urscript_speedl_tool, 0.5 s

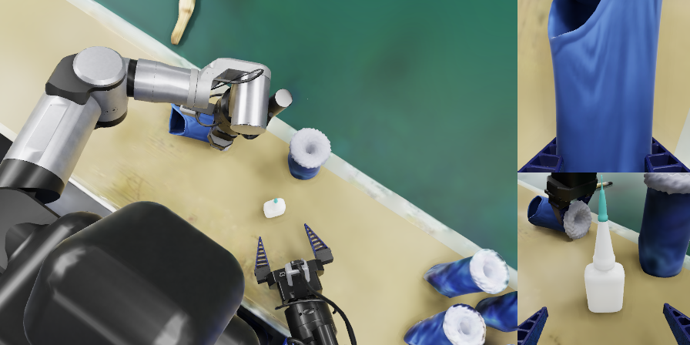R 49 952 93, -27 26 93, 96 0 28, 103. L -107 997 349, -36 93 12, 29 -1 96, 53. Camera 1029, -1 97 24, 100 1 0

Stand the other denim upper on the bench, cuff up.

speedl(in_tool([0.000, 0.000, 0.000, 0.00, 0.00, 0.00]), a=5) # right
rq_move(0) # right
speedl(in_tool([0.027, -0.002, -0.074, 0.02, -0.39, 0.01]), a=5) # left
rq_move(225) # left
